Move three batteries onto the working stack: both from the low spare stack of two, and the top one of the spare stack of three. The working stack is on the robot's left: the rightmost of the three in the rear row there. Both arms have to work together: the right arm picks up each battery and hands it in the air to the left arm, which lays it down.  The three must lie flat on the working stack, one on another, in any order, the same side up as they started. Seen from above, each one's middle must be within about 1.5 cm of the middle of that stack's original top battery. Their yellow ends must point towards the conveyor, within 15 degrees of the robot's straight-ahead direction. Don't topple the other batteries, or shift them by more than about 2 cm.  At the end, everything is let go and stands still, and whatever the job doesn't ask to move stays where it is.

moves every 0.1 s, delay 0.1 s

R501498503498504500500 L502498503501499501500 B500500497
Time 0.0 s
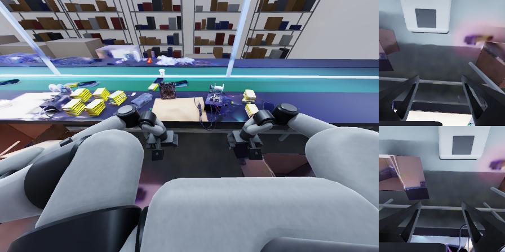C546 R562616322502600499400502500089e620556263 L469616321503600500400503495089e410559260

R505496504496508499500 L502495507502499502500
R508490512492516500500e500481511 L505491514503497503500e502491511
R509486516489522501500e499476515 L506487519505496504500e503488515
R514478526488529500500 L508481528508495505500
R513474528486533500500 L511478532508494506500
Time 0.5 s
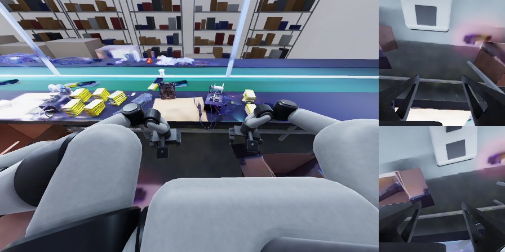C546 R564613327498599485403502526089e619551267 L473614325499600503400500491089e412557264

R512476526484534501500 L515477533508493507500e513497527
R512476526484534501500 L518474537510493507500e513482531
R514473529486534500500 L520468540513494508500
R514471529486534500500 L522466539514494508500
R517474525487535500500e490470512 L526467533514496507500e519470531
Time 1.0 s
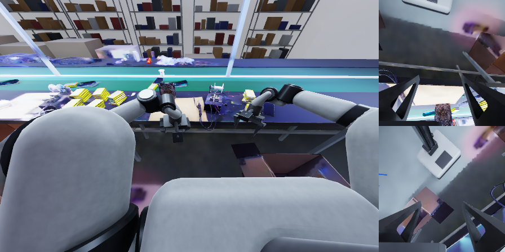C546 R570601341477590463441517579089e615539276 L484602343486597520403491478089e419553278

R520476524488536499500 L526467532514497508500
R526479521490536497500 L529464530516499507500
R529484516491536497500 L533465526516500507500
R537488512494537495500e500478493 L533468520516501508500e527466523
R544489510496538492500e500475490 L533466520517501508500
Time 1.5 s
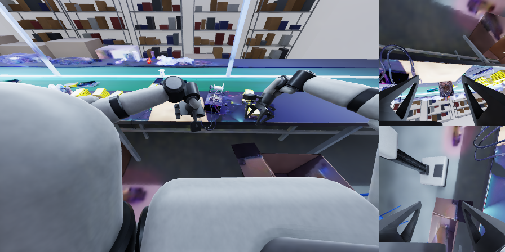C546 R579594350459585467494534594089e613531278 L497591354475588539405485473089e429542290

R553490506498538489500 L537464518518503507500
R556493503499537488500 L538466514517504506500
R557495500499537488500 L538468510517505507500
R556498499499537488500 L537467511517505507500e536466511
R556497499499537488495 L537468510517505508500e537467509
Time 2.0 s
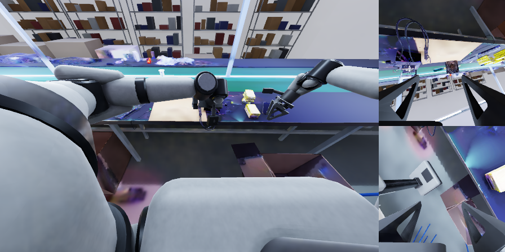C546 R604591355463592492559530575089e613523274 L515577361469570564405482474089e444529299

R555496500499537488495 L537466511517505507500
R555496501499537488500 L535470509515504505500
R553495502500537488500 L531475507513503505500e533477502
R543498502500532490500 L524479506512503506500e530477499
R540499501499529492500 L523478506511503504500
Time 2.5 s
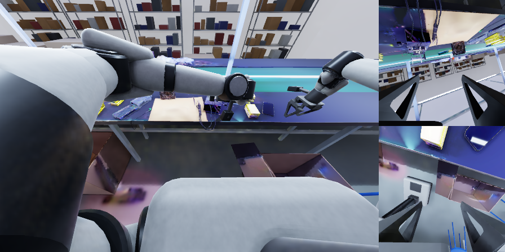C546 R633589356487599509597511521085e612524277 L532564366468549581405477477089e460517302

R532504498498525494500 L519482505509502503500
R527503499499520494500 L515487504507501503500e521482495
R518502500499513496500 L510491502505501502500e519478492
R513503498499510497500e489496512 L508490502504501501500
R506501499500505499500e493494507 L505492502
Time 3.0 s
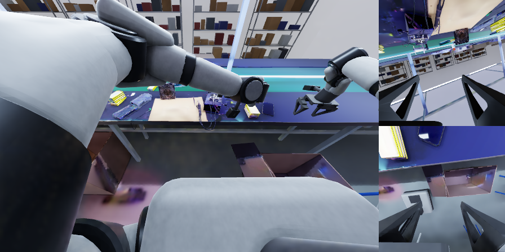C546 R647590356501599510599500484085e608528284 L539559367469537588406475477089e470510301

R502495503 L501496502e504494497
R500496502 L499497501e502494497
L500498501
hold
hold
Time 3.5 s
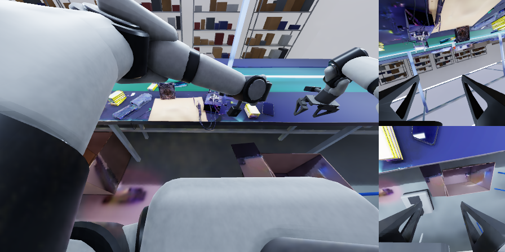C546 R648590356503599510598499482085e607526286 L540557368469535588406475477089e472508300

hold
B505502500
B509503500
B514504500
B517505500
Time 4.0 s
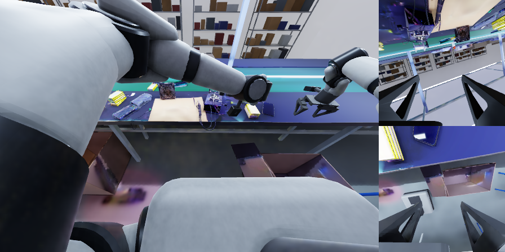C546 R647590356503599510598499482085e607526287 L540557368469535588406475477089e472508301

B518506500
B518506500
B518506500
B518506500
B518506500
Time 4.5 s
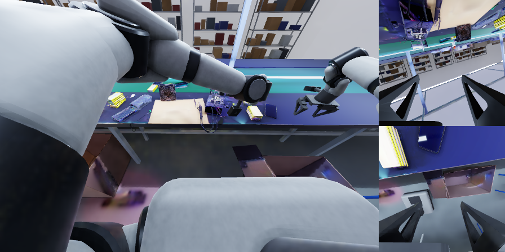C545 R653589355503599510598499481085e610525286 L545556369470535589406476478089e476507302

B519506500
B519507500
B519507500
B518507500
B518506500
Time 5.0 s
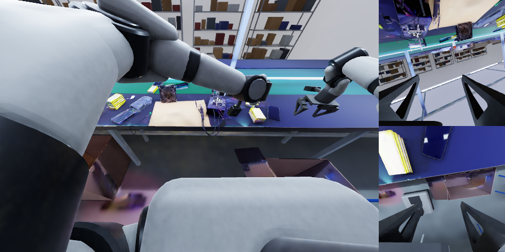C546 R649587355503599510598499481085e607524285 L541555368470535589406475477089e472505301

B518506500
B518506500
B518506500
B518506500
B518506500
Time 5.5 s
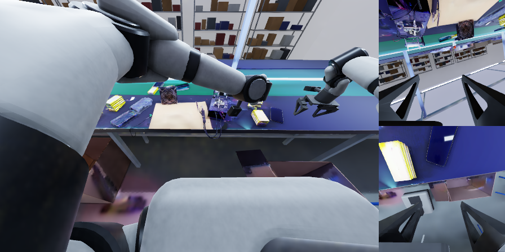C546 R649591356503599510598499481085e607528287 L542559369470535589406475477089e473509302

B518506500
B519506500
B519506500
B519506500
B518506500
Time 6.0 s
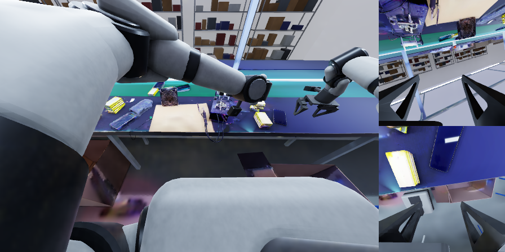C546 R643590355503599510598499481085e602526285 L536557368470535589406475478089e467508301

B518506500
B518506500
B518506500
B518506500
B518506500
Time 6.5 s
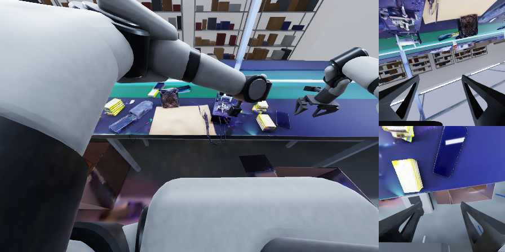C546 R648589356503599510598499482085e607526286 L541556368469535588406475477089e472507301

B518506500
B518506500
B518506500
B518506500
B518506500
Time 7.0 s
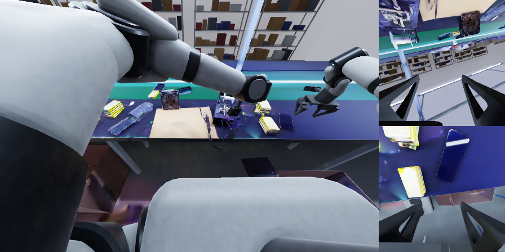C546 R646589358503599510598499481085e605525289 L539556371470535588406475477089e470507304

B518507500
B519507500
B519507500
B519506500
B518506500
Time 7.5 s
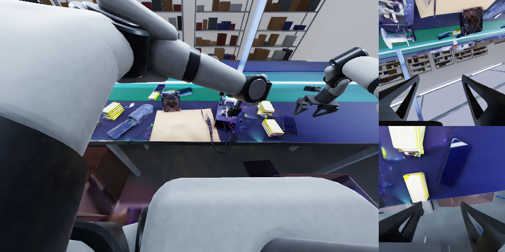C546 R651590355503599510598499482085e610527285 L544557367469535588406475477089e475508299

B518506500
B518506500
B518506500
B518506500
B518506500
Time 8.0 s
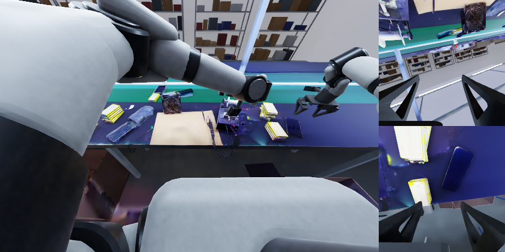C546 R650589355503599510598499482085e609525285 L543556368469535588406475477089e475507300

B518506500
B518506500
B519506500
B519506500
B519506500
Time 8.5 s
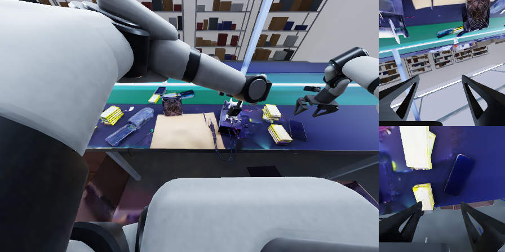C546 R648585357503599510598499482085e607522287 L540552369469535588406475477089e472503302

B518506500
B518506500
B518506500
B518506500
B518506500
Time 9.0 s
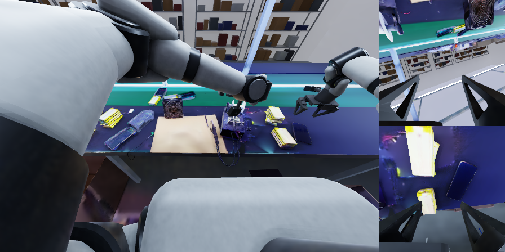C546 R649590353503599510598499479085e606527284 L542557368471535589405475479089e472508302

B518506500
B518506500
B518506500
B518507500
B518507500
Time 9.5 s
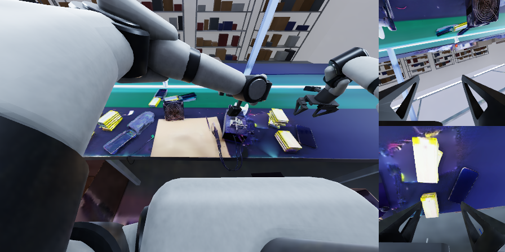C545 R648588358503599510598499482085e607525288 L541555370469535588406475477089e472506302

B518507500
B519506500
B519506500
B519506500
B518506500
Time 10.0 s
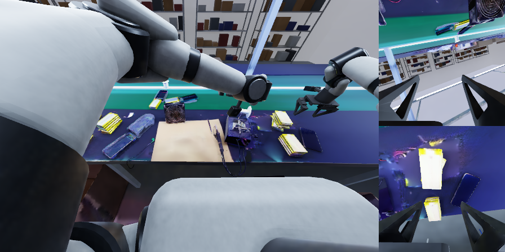C546 R650585354503599510598499482085e609522284 L543553367469535588406475477089e474503299

B518506500
B518506500
B518506500
B518506500
B518506500
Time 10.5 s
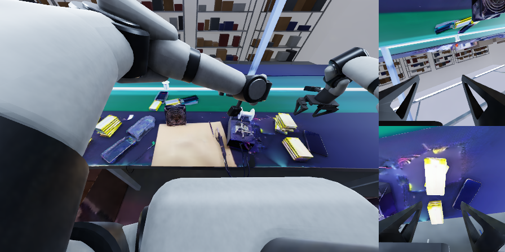C546 R648593358503599510598499481085e606529288 L540560371470535589406475477089e471510304

B518506500
B518506500
B518506500
B518506500
B519506500
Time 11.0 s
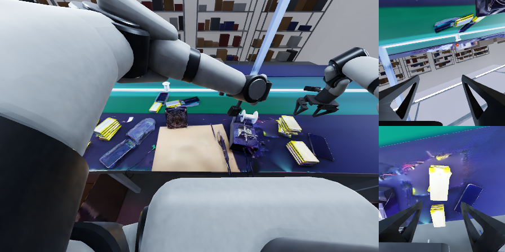C546 R649587356503599510598499483085e609524286 L542555368469535588406475476089e474505300

B519506500
B519506500
B518506500
B518506500
B518506500
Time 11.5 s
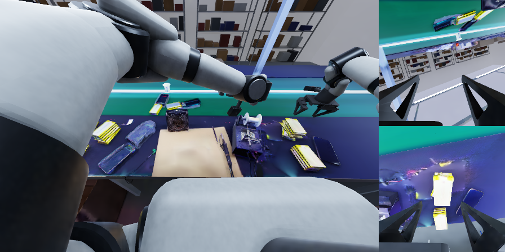C546 R648591358503599510598499482085e607528288 L540558370469535588406475476089e472509302

B518506500
B513505500
B509504500
hold
hold
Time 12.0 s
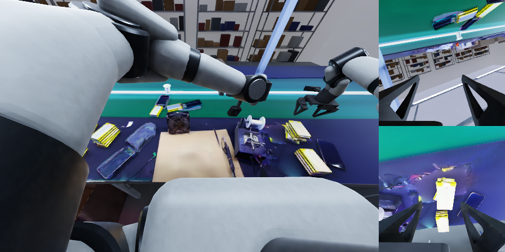C546 R647592353503599510598499482085e606529283 L540560365469535588406475477089e471510297

hold
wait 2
R503506500
R505512501500501500500
R510523501499502500494
R511534502499502501494e483511521
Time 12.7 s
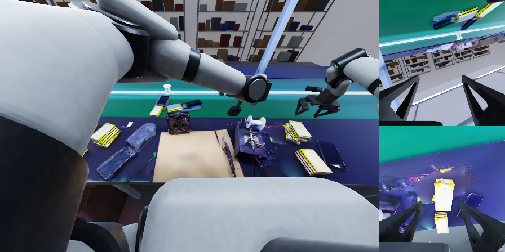C546 R654594356504599511598499480084e609530287 L544560369470535588406475477089e475511302

R504538502e485513519
R499531503
R497523505
R498522500
R499520496
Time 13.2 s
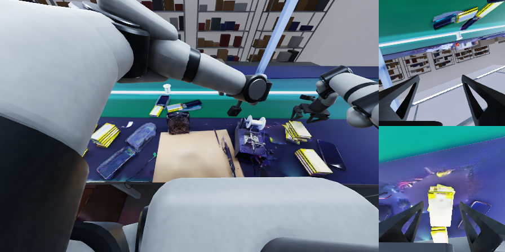C546 R656607358502599512598500479079e604535294 L544560369470535588406475477089e475511302

R500516497
R500509499e494502505
R500506499e494500505
R499503500
R499498503
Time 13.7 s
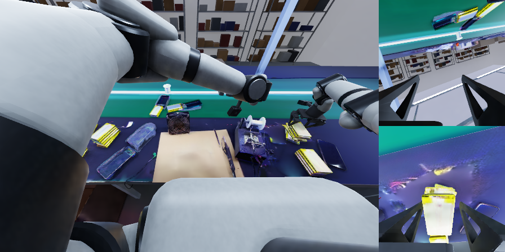C546 R657613356501599510597501478079e604537295 L544560369470535588406475477089e475511302

hold
hold
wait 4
R498502501500500500493
R497504501500500500493
R498503501500500500460
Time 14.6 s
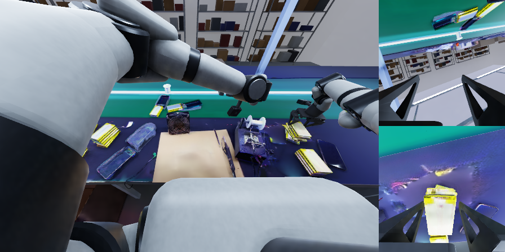C546 R656613357502599510598500479074e603537295 L544560369470535588406475477089e475511302

R499502499500501500460
R500501499500501500460
R500501499500501500460
R500502499500500500460
R500494498
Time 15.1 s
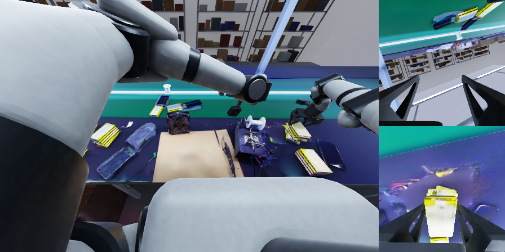C546 R656613357503599510598500478063e603537295 L544560369470535588406475477089e475511302

R500486499
R500468501502500501490
R498453504504499501490
R495435511512497503490e505458479
R492427514517495504490e510456470
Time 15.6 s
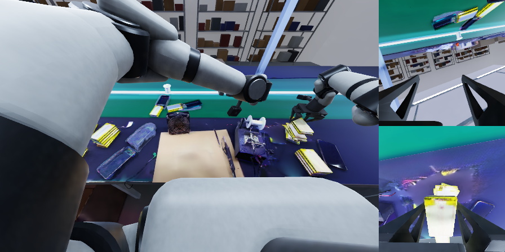C546 R651603359499599513598503483063e604530292 L544560369470535588406475477089e475511302

R489425519519495503490
R483428521519494504490
R466449525517494504490
R454465529515495504490
R447481531512495503490
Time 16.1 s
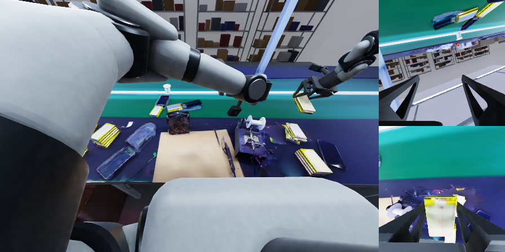C546 R638574370488590541599515496063e608515280 L544560369470535588406475477089e475511302

R445489532510496503490
R441492533510496503490
R441493534510495503490e500510508
R437493536510495504490e498512513
R438496535510495504490
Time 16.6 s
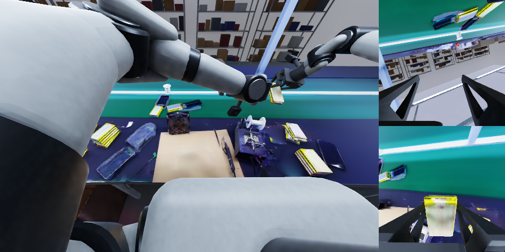C546 R610569386480581555598520506063e608516281 L544560369470535588406475477089e475511302

R437496530509495503490
R434492527509496504490
R430488518508496504490
R429488511507496503490
R431485500506497502490
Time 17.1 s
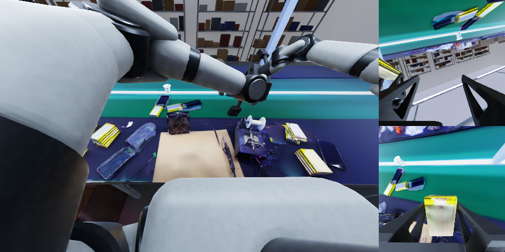C546 R578567399472571565596523516063e604520287 L544560369470535588406475477089e475511302

R433481493506498502490
R439479489505498502490
R446479489504498501490e483474499
R457482490503499501490e479467497
R464478494504499500490
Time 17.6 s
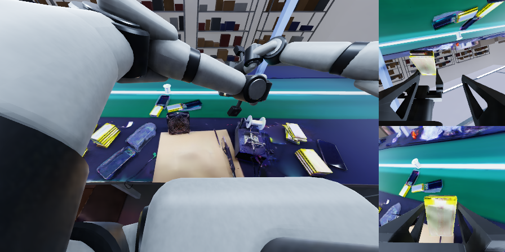C546 R548563394468566568595524521063e599517289 L544560369470535588406475477089e475511302

R475476499505500501490
R483485498503500501490
R493493499
R498495500
R500495501
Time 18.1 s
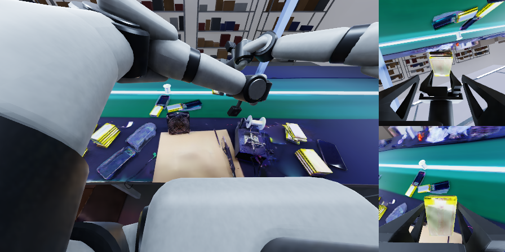C546 R538558392466564569594524524063e594509289 L544560369470535588406475477089e475511302

R501495501
R500495501
R500494501
R501496501
R501497501
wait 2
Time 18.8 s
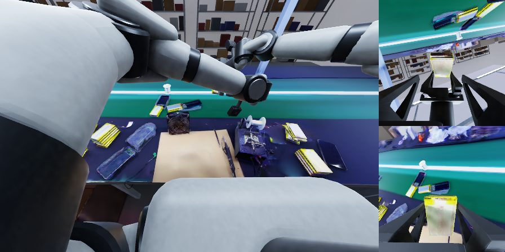C546 R538557392467563570594524523063e594509288 L544560369470535588406475477089e475511302

L497503507
L494507514
L489513523
L488517527499499499500e506500499
L490514522e509496497
L496505515
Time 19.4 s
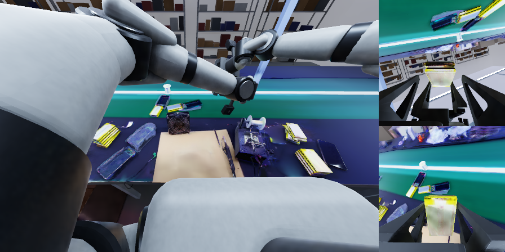C546 R538557393466563570594524523063e594509288 L539566378468536588406475476089e475512302

L503500506501501500460
L503500502500501500460
L502501500500501500460
L500500500500500500460
L500500500500500500460
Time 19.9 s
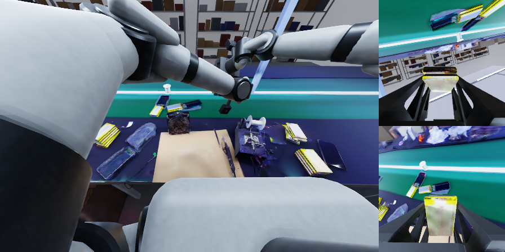C546 R538557393466563570594525523063e594509288 L538567381469536588406476476062e477512302

L500500500500500500460
hold
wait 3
R500501500500500500524
R500501500500500500524
R500501500500500500521
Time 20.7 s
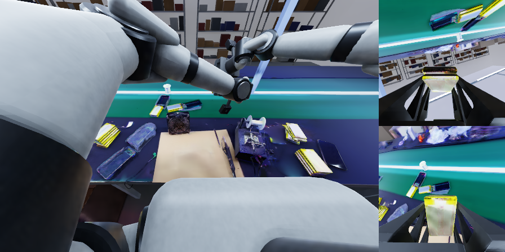C546 R538556393466563570594525523072e594509288 L538567381469536588406476476062e477512302

R500504499
R500505499
R500505499
R500503499
R502495496 L500505497
R504489493 L499512494
R514483490 L484514490497500498490
R527479490498500499500e505482480 L471513486494501497490e475488490
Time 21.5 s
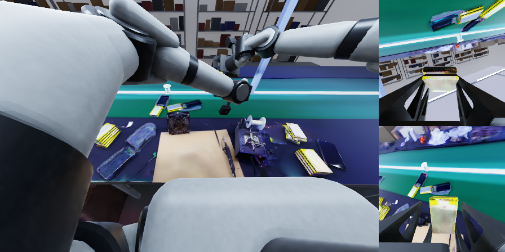C546 R538553391466562570594524524084e594508287 L538569379470537588406476477062e475511301

R546496500497501499500e505490485 L447502489491500495490e456479480
R556512510497502499500 L434490494490499494490
R564526510494502498500 L427485494489498493490
R564532505492502498500 L431486491489499493490
R561526491493502498500 L431490489489500493490
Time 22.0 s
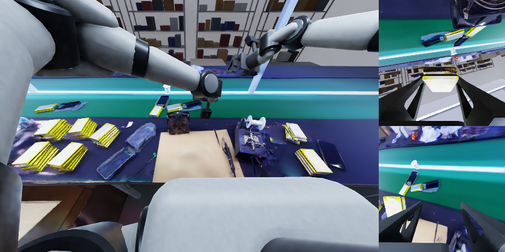C546 R563555394469568567595523521084e597505282 L512572372475556579403480483062e454504290

R560521478493502498500 L431492489490499493490e451496455
R555516463493502498500 L431495488491499494490e456501456
R550512453493502497500 L432500486492499494490
R544508448493501497500 L432506484492499495490
R544504448493502498500 L433507484492499495490
